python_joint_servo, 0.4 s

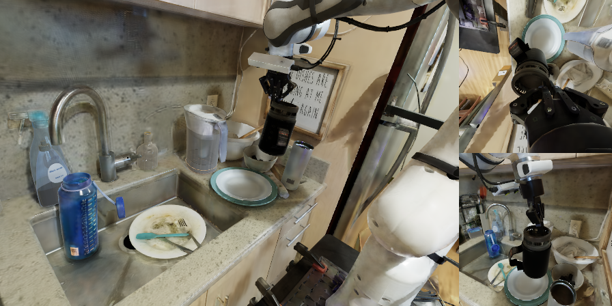R joints -11 -9 -10 -117 -15 115 66, 490 -241 502, 5 -23 -97, 99 15 1, 12. Camera 30 502 687, 59 -69 -42, -71 -69 13
arm.servo_j([-0.190, -0.155, -0.170, -2.047, -0.258, 2.011, 1.148])
arm.gripper.move(0.012)

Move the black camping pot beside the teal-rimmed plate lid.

arm.servo_j([-0.192, -0.270, -0.078, -2.180, -0.308, 1.941, 1.522])
arm.gripper.move(0.000)
